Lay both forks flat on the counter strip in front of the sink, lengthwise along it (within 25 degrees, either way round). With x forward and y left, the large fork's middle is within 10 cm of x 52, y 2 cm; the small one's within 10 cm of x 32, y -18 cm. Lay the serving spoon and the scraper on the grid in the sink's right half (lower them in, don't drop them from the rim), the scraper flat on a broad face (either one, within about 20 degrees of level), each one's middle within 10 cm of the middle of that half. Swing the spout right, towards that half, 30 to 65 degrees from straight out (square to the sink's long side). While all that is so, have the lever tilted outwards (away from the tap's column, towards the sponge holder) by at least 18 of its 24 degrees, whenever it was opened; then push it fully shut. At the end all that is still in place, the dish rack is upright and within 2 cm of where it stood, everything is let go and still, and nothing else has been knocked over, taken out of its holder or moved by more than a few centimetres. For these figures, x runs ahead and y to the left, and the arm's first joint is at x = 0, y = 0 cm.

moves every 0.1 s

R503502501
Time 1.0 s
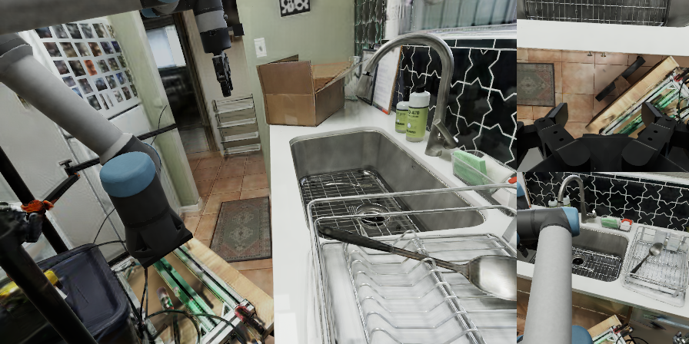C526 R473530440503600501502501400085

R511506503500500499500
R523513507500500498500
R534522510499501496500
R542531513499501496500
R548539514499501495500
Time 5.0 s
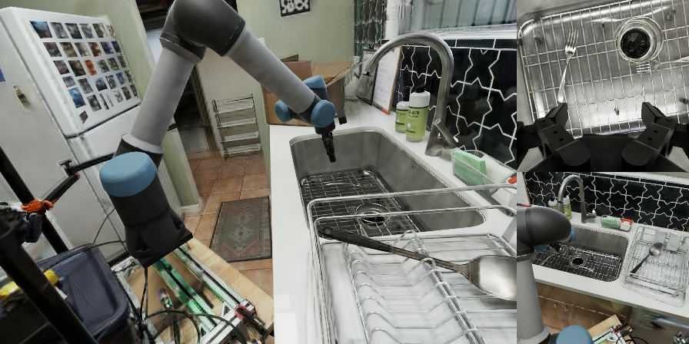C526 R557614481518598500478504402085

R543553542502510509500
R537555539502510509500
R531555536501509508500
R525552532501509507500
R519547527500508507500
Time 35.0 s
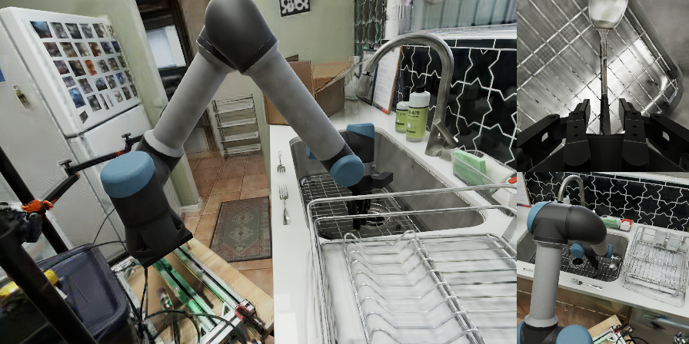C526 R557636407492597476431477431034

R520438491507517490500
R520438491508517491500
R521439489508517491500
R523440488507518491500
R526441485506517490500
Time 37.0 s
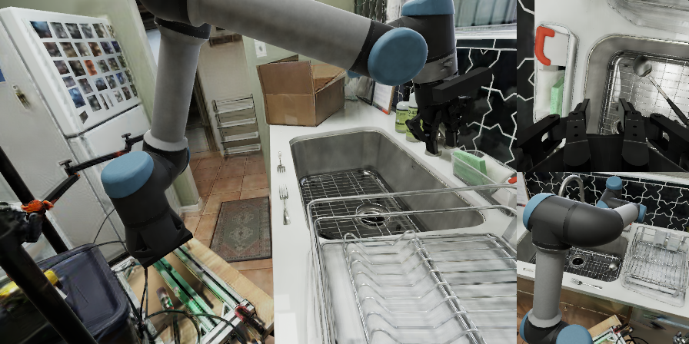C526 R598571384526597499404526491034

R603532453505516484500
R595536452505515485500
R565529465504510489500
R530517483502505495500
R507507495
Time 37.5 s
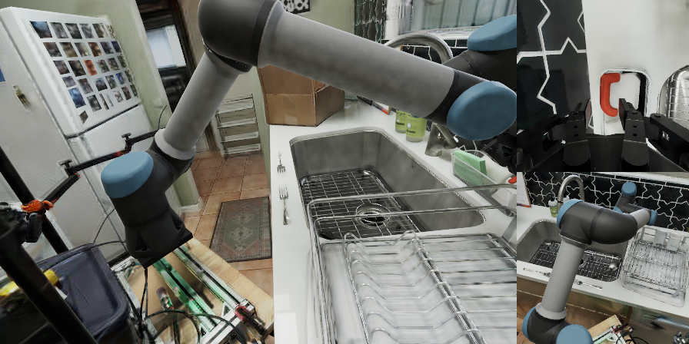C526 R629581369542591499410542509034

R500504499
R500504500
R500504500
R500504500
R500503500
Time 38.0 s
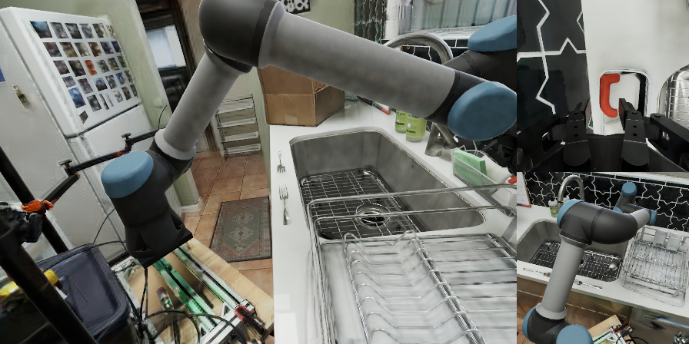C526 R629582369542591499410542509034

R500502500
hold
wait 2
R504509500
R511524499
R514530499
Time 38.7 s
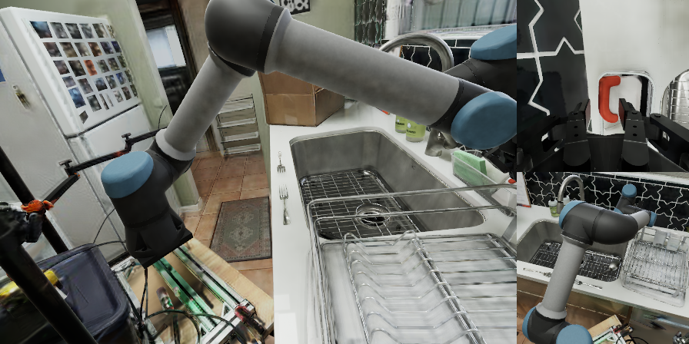C526 R631587368542591499410542509034

R509520500
R503506501
hold
hold
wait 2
R500500501500500500466
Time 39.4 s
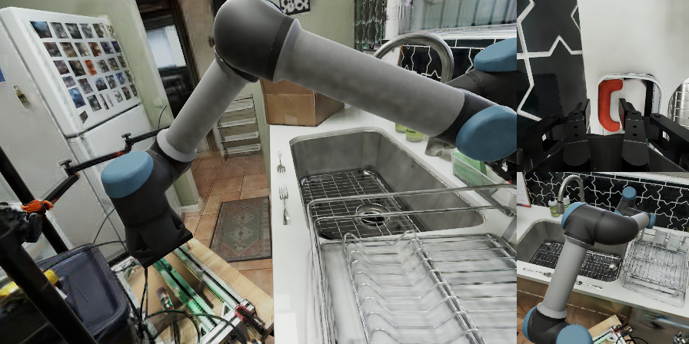C526 R633590368542591499410542509034

R500500501500500500466
R500500501500500500467
R500500500500500500482
R499500500500500500485
R499500500500500500485
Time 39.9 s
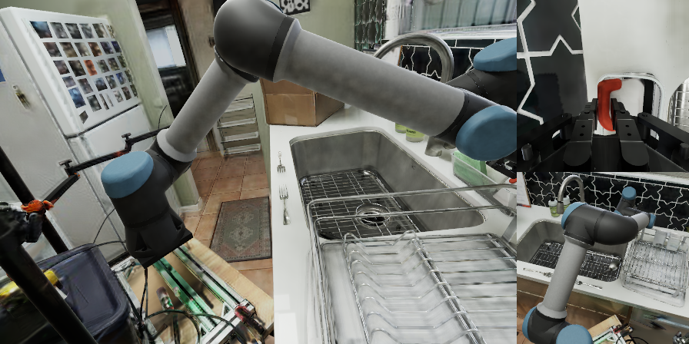C526 R633590368542591499410542509015

R499501500500500500485
hold
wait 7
R498496500
R496491500
R492482501
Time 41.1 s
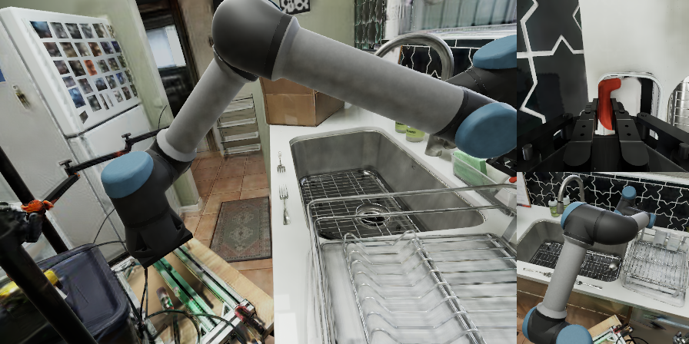C526 R632588368542591499410542509013

R488475501500500500487
R489464501500500500488
R491456500500500500490
R485447501500500500490
R478441502500500499490
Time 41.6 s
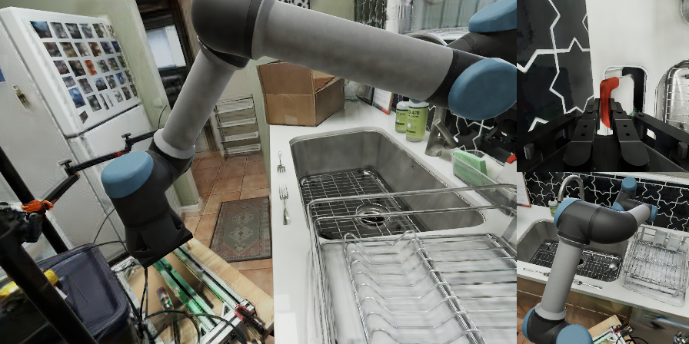C526 R627572370541591499409541509010

R466441504
R459445505
R457452506
R460456506
R476472503
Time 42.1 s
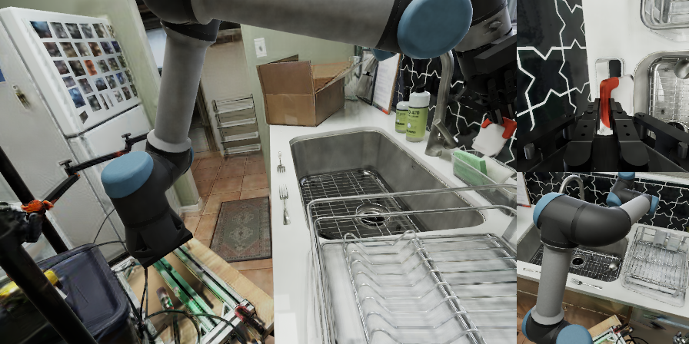C526 R611552372542591499410542509010

R489486500
R499497498
R500497499
R500497499
R500497499
R499498499
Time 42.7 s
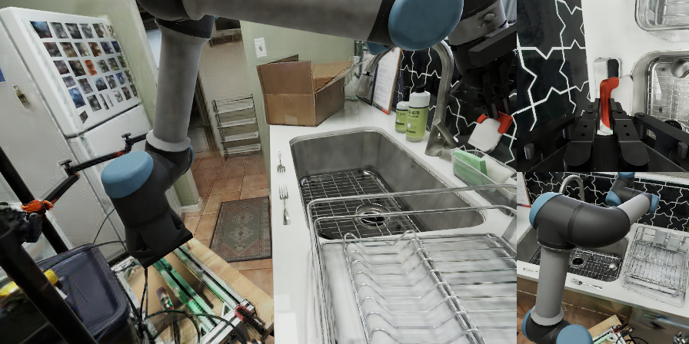C526 R609549372542591499410542509010

hold
hold
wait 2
R500508504498498502490
R501531515495492506490
R500563531489483513490
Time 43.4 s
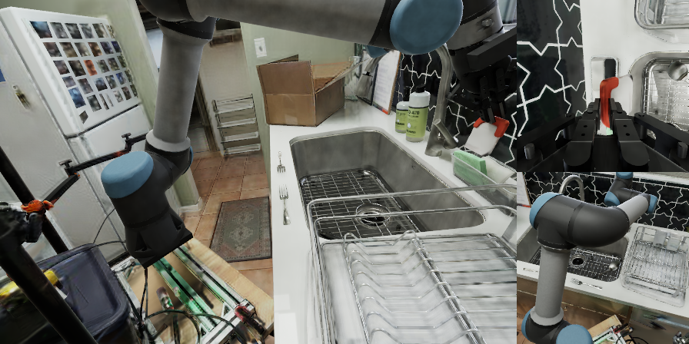C526 R608555375539592498408539502010

R495595547484474520490
R487617560479466525490
R476631568477460529490
R482588546485472519490
R474588546484470521491
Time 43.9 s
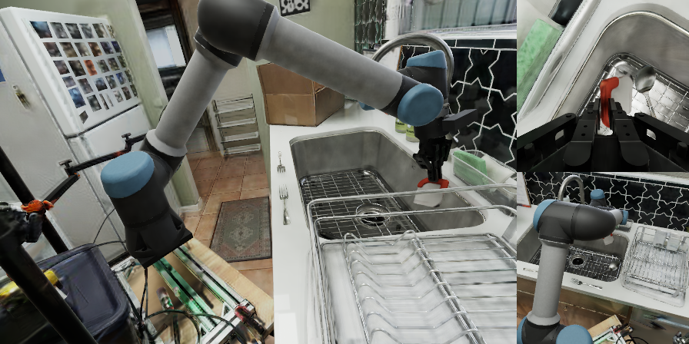C526 R601600399510598482413499451010

R464596549483465524491
R467584544484469522491
R464576539486470521491
R460574537485468522491
R449590545483461527491
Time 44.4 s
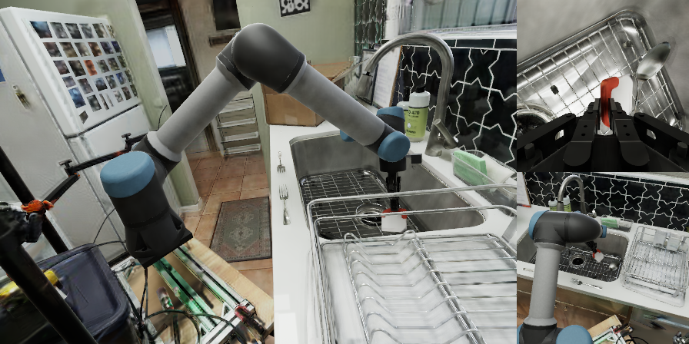C526 R584638418491590457456458421010

R458567532486469522491
R472543520491481514491
R487521509496491507491
R496508503499498502491
R499503502
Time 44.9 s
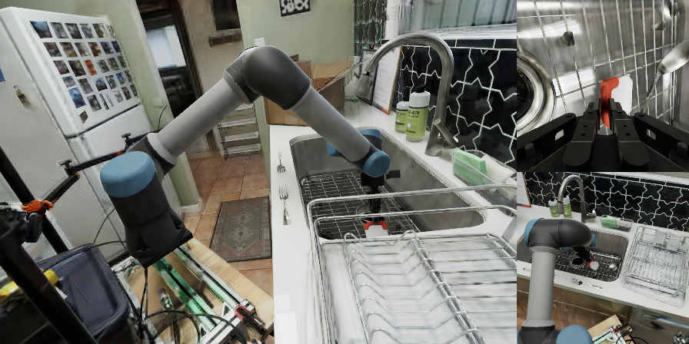C526 R575651424488584446482445418010

R499503501
R499503501
R499503501
R500502501
R500502500
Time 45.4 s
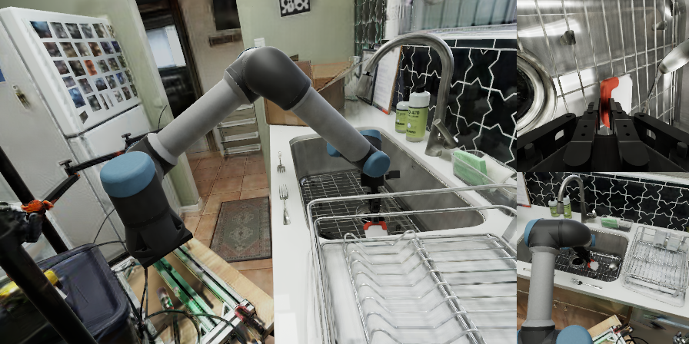C526 R575652424488583446482445419010

hold
hold
R499500500500500500525
R499500500500500500525
R499500500500500500525
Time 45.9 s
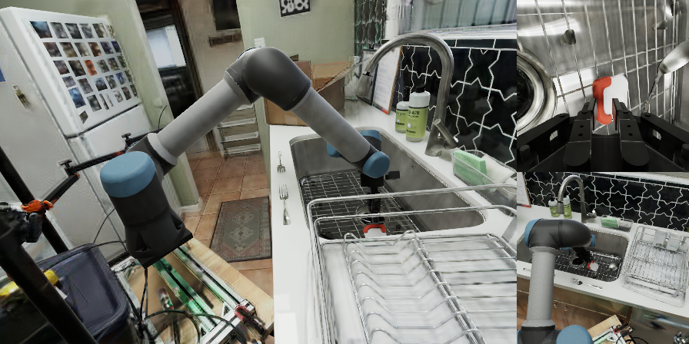C526 R575652424488583446482445419026

R500500500500500500515
hold
hold
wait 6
R501490505
R502481509
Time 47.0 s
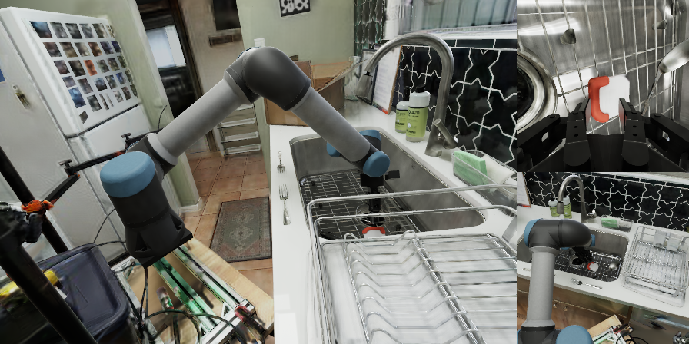C526 R575651425488583446483444419034

R499470514503498497500
R496466516507496494500
R489464518512493490500
R487464518514491488500
R484465517515490487500
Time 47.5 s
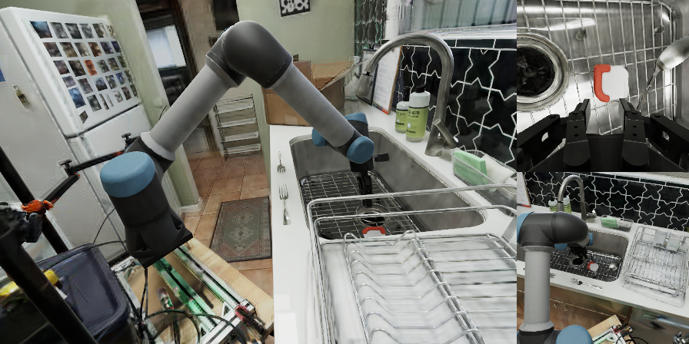C526 R570637432502591458485458410034

R485465517515491488500
R484465517515491488500
R484465517515491488500
R485467515513492488500
R487470513512493490500
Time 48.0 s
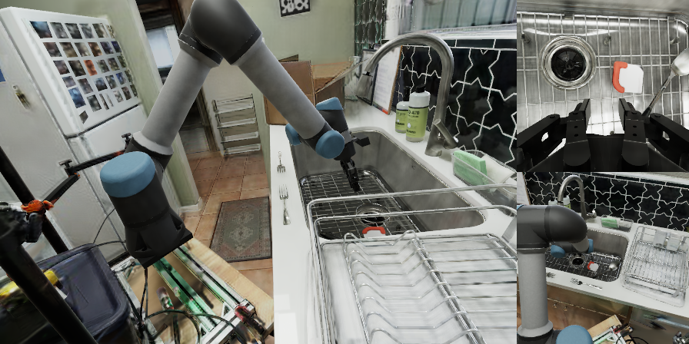C526 R563624440523595480492482402034

R493481507508496494500
R498490502504498497500
R502497499
R502497499
R501497500
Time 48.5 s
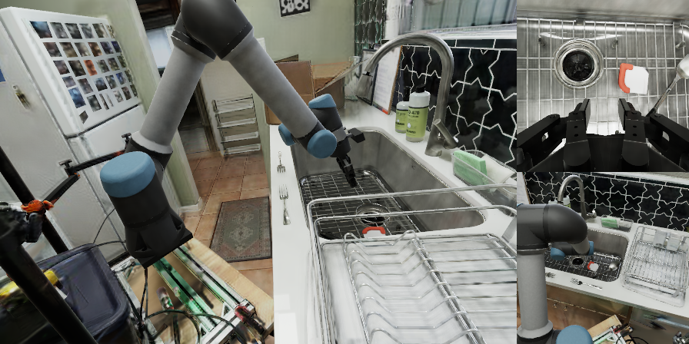C526 R561621441527595486494487401034

R501497500
R501498500
hold
hold
R499488504500500497500
R498478508500500493500
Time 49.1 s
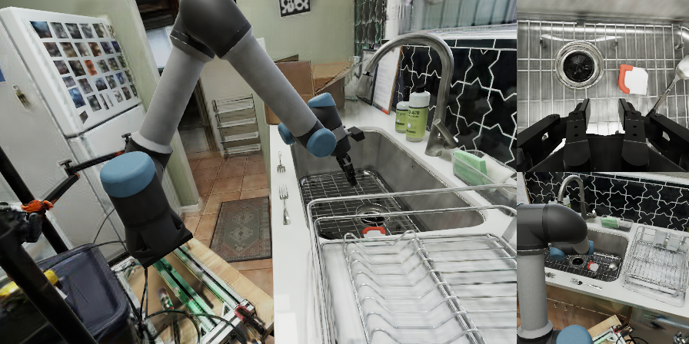C526 R561618442530594486494487401034

R495461514501500487500
R493452518501500484500
R491442522501500482500
R492440523501500481500
R496439525501500480500
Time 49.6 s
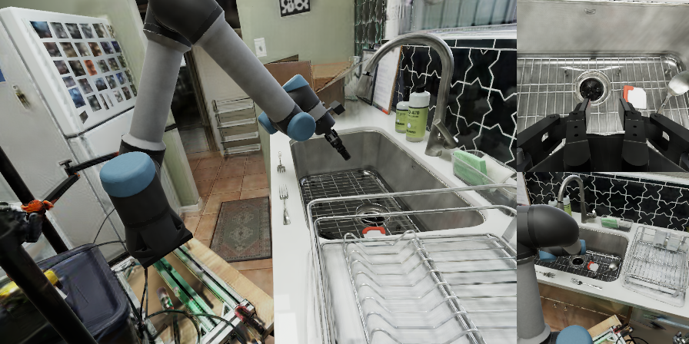C526 R559595450553584487491491401034

R499440527501500480500
R506441531501500480500
R510443532501500480500
R518446534501500479500
R521447535501500480500
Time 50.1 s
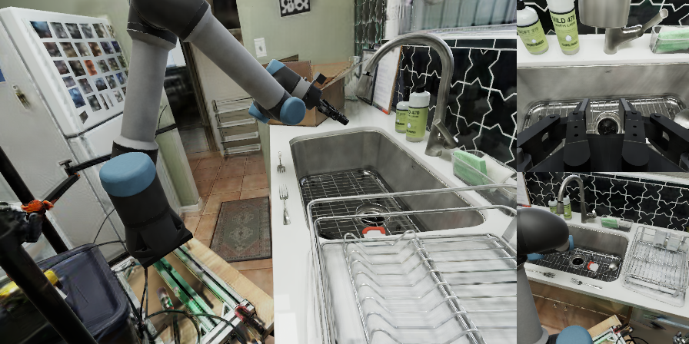C526 R563569464577563488489496401034

R526449536501500480500
R526450535501501481500
R530450527501501485500
R531450519500500490500
R533451507500499496500
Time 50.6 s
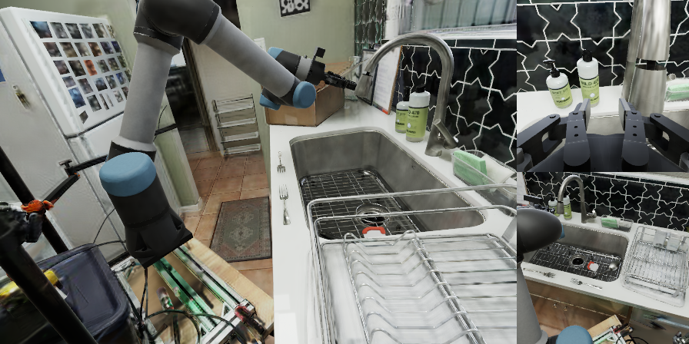C526 R576544476590543489488500401034

R533453501
R528462497
R522468498
R512483499
R505492499
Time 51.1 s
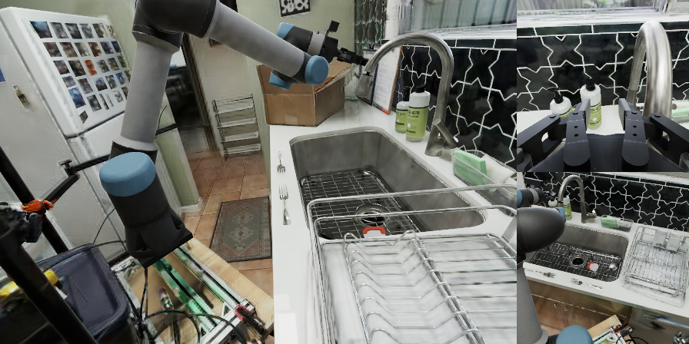C526 R586530475590543489488500401034

hold
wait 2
R498500494
R496500489500500499500
R494500485
R494500485499499499500
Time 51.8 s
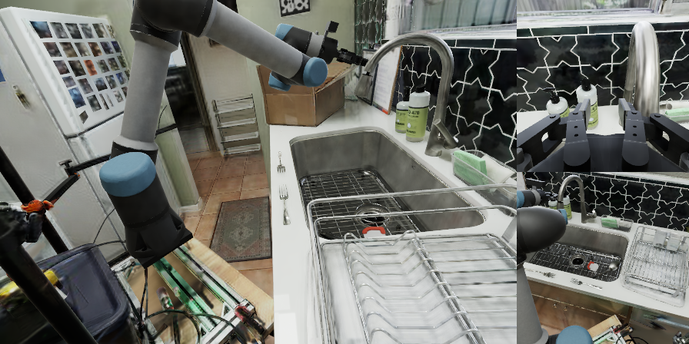C526 R585530472590542489488500401034

R494500484
R493501484500498499500
R494501485
R495501485
R496500484499499499500
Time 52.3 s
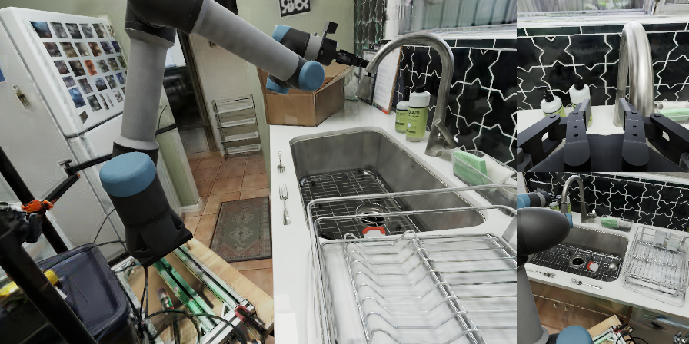C526 R583530465591541491490500400034

R496500483
R497500483
R497500483500499500500
R497501483
R497501483500498499500
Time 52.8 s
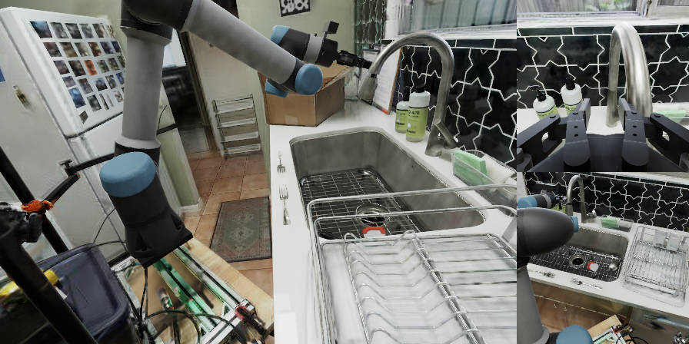C526 R581530458591540493492500400034

R497501484
R498500484
R499500484
R501500483500499500500
R501501483
